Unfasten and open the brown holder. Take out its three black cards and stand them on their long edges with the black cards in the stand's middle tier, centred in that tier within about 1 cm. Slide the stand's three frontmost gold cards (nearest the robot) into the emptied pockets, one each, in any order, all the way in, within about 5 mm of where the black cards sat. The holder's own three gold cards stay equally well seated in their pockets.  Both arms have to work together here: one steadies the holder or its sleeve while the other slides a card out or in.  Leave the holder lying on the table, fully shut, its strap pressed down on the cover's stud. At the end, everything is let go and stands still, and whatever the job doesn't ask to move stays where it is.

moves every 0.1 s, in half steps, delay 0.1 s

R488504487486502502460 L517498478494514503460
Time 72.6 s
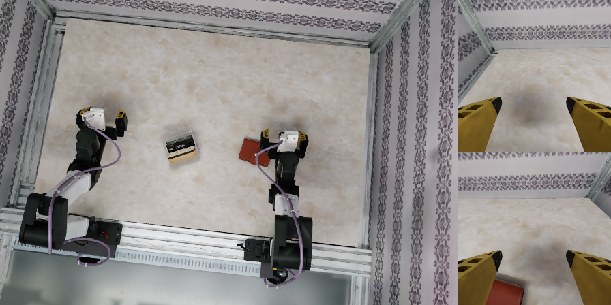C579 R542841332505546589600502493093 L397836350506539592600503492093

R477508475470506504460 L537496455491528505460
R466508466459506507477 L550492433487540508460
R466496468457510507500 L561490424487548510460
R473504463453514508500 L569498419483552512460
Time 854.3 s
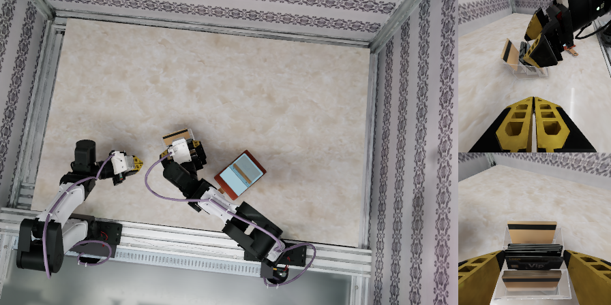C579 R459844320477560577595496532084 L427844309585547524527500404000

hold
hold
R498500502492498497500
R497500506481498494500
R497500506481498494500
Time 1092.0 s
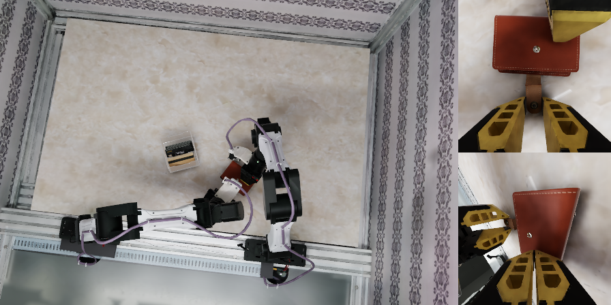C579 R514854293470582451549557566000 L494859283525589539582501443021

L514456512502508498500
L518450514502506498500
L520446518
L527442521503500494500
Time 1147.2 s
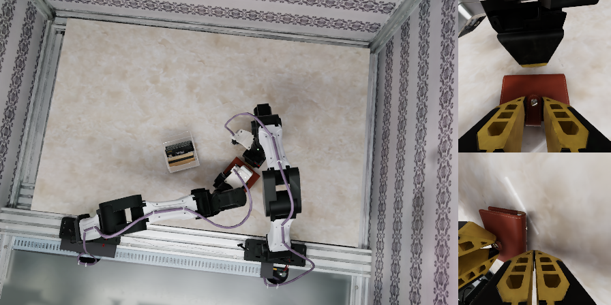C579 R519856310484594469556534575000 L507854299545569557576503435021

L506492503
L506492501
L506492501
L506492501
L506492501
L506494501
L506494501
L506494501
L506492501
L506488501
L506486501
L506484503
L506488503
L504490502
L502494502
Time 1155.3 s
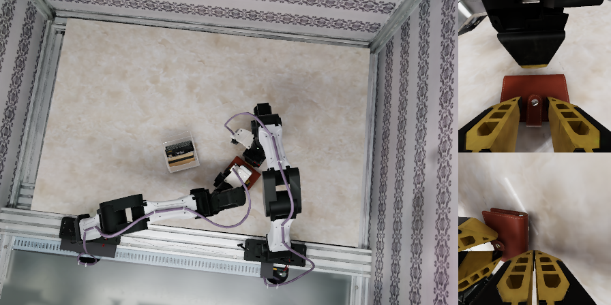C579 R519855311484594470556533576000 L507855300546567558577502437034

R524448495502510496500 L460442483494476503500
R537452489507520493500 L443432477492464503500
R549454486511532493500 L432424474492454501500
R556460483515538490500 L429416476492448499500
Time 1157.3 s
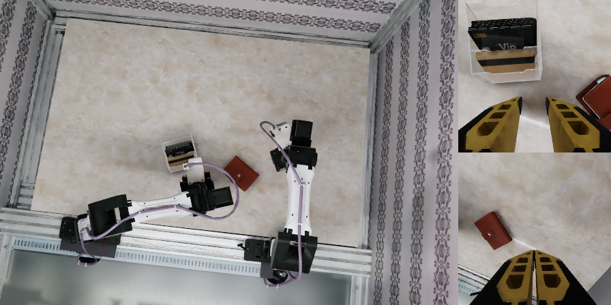C579 R540830311491598516594503534000 L470851298488581558598500520034

R511504507502504496500 L473478507494484503500
R507502505 L476478505494488503500
R502502502 L482476504496492502500
L486476502496494502500
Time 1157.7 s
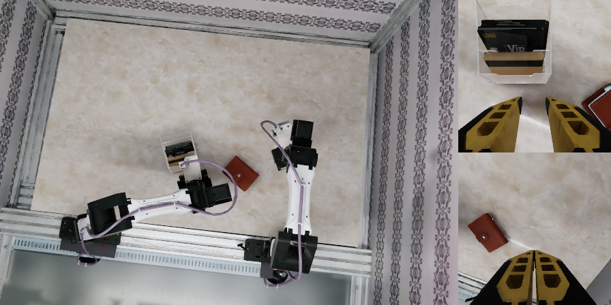C579 R542830312494598518595500533000 L468851299485581556597500526034

L488474501
L488474501
L488474501
L490476501
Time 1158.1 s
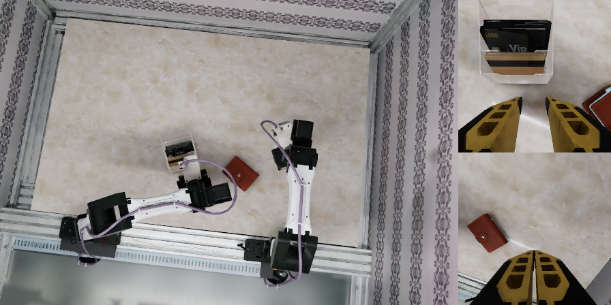C579 R542830312494598518595500532000 L468851299484582555596501527034

L492480499
L494484499
L498488498
L500488500
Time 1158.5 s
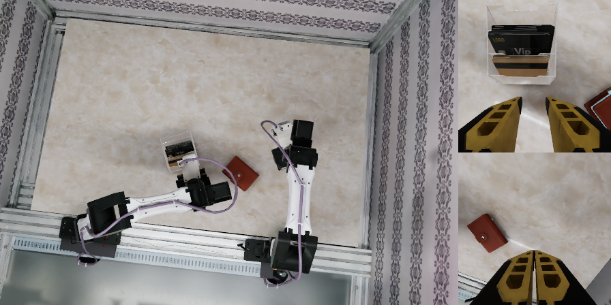C579 R542830312494598518595500532000 L466849299481582554596503528034

L504490502
L504492502
L502498502
hold
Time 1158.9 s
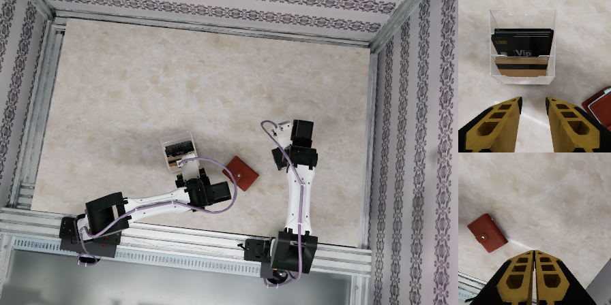C579 R542830312494598518595500532000 L466848299482582554596502528034

hold
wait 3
L492518501
L482534500
L476546503
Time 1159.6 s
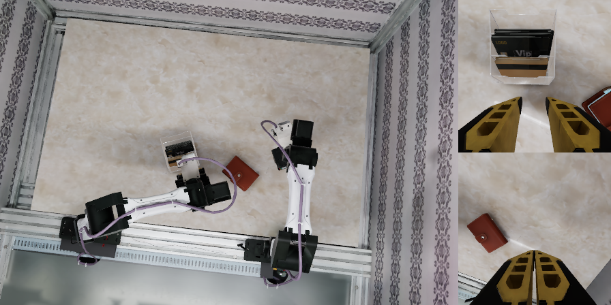C579 R542831312494598518595500532000 L466848299482582554596502528034

L478550505
L493536505
L499528510
L499524512
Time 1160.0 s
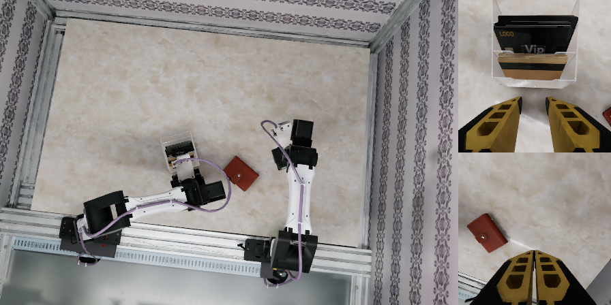C579 R542831312494598518595500532000 L462854299481582554595503530034

L497522512
L495518511
L499512508
L497512508
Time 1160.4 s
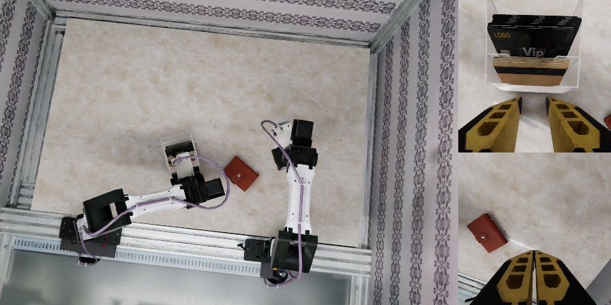C579 R542831312494598518595500532000 L462855301482582554595501530034

L497512506
L495512507
L495510507
L495510507
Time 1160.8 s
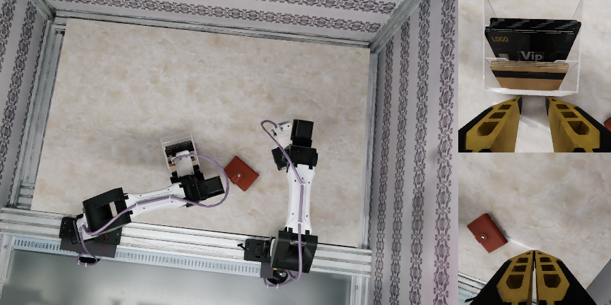C579 R542831312494598518595500532000 L461855303482582554595501530034

L495510509
L497510508
L495510509
L495510509
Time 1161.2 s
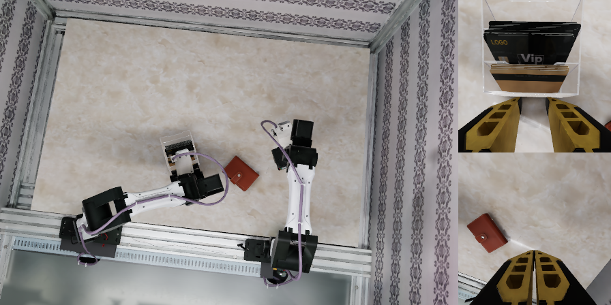C579 R542831312494598518595500532000 L461855304482582554596501530034

L493510509
L493510509
L495512507
L495512505
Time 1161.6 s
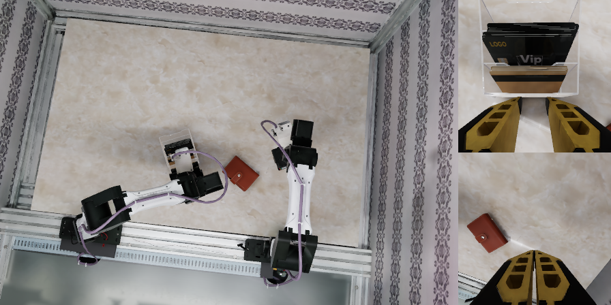C579 R542831312494598518595500532000 L461855305482582554596501530034

L496512502
L496512500
L496512500
L496512500
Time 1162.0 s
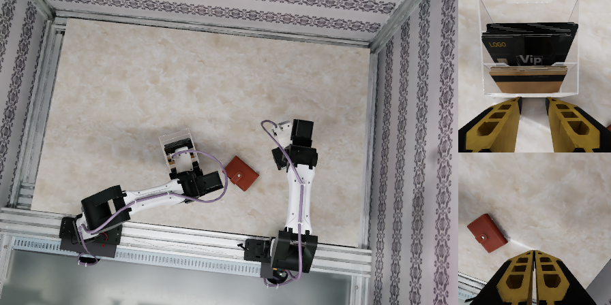C579 R542831313494598518595500532000 L461855305482582554596501529034

L496510500
L498506502
hold
hold
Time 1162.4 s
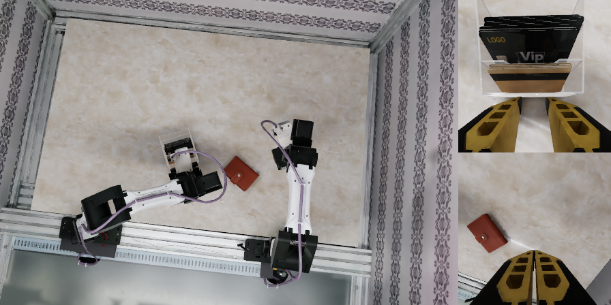C579 R542831313494598518595500532000 L460856305483582554596502528034

hold
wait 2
L503494488
L507488473
L501470462
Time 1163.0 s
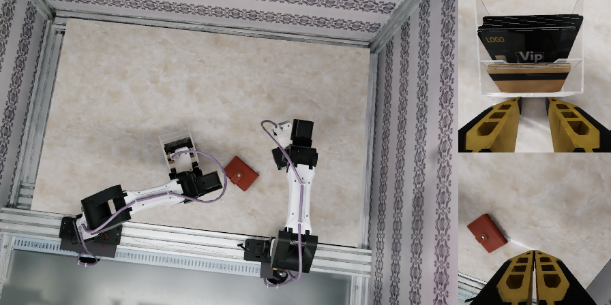C579 R542831313494598518595500532000 L460857306483582554596501528034

L494452452
L484424448
L473406447
L452400449498504502500
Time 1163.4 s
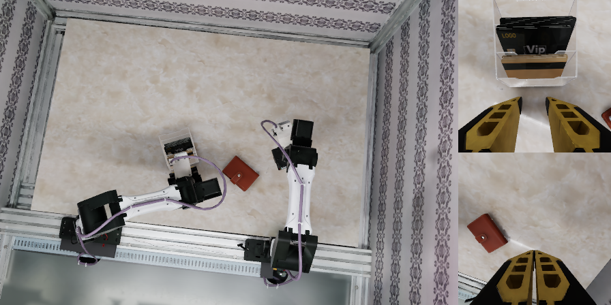C579 R542831313494598518595500532000 L460851300484582554596501527034

L436404451497510504500
L412412454493518507500
L394426454487526512500
L388434453483534512500
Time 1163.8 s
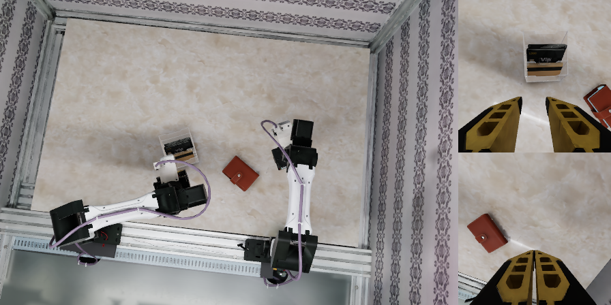C579 R542831313494598518595500532000 L451835295491582556597495523034

L390438455481538512500
L423462465484530514500
L455488475486518516500
L480512482488510518500
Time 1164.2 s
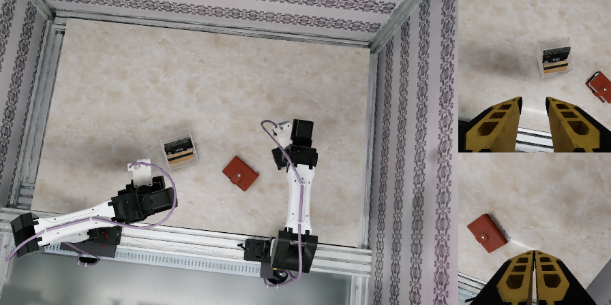C579 R542831313494598518595500532000 L438823291500584554599494509034

L488518485490506515500
L490516487492504513500
L491516489491504511500
L493514491493502509500
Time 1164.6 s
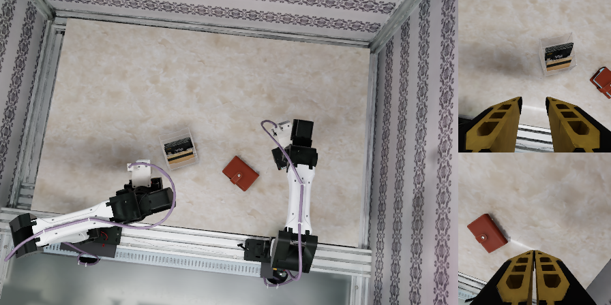C579 R542831313494598518595500532000 L436823290499585552600498506034

L495508493495502507500
L498504496
hold
hold
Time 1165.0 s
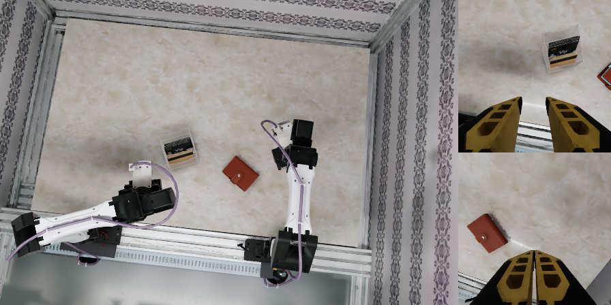C579 R542831313494598518595500532000 L435825289496587549600502505034

hold
L502498502
L504498502
L504498502
L502498502
L502498502
L502498502
L502498502
hold
hold
L502498502
L502498502
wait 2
R500500500502500500540
R500500500502500500540
R500500500500500500529
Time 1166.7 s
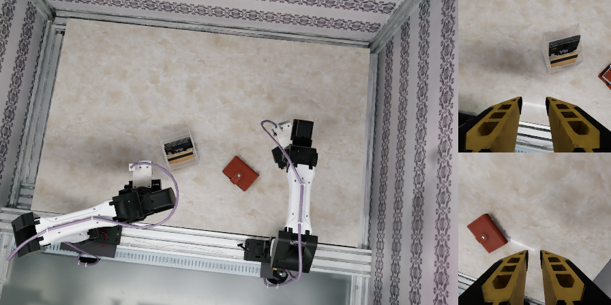C579 R542831313494598518595500532028 L435825289495587549600502505034

R500502498500500500507
hold
hold
hold
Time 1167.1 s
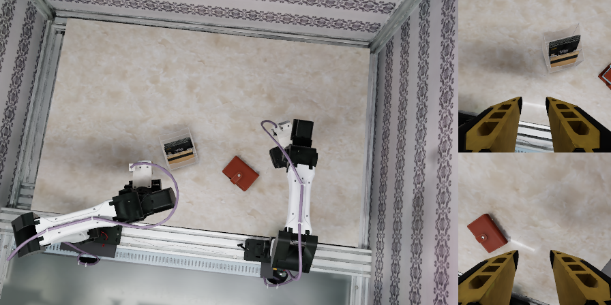C579 R542831313494598518595500532045 L435825289496587549600502505034

hold
hold
hold
hold
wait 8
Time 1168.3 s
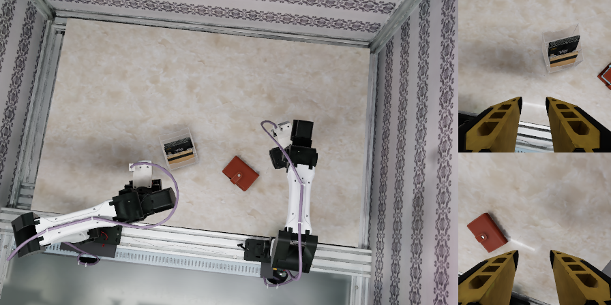C579 R542831312494598517595500532045 L436825289496587549600502505034

hold
hold
hold
hold
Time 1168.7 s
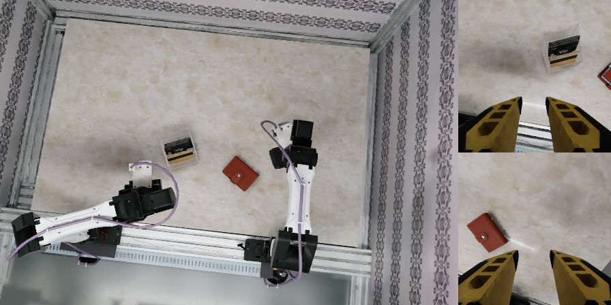C579 R542831312494598517595500532045 L436825289496587549600502505034

done
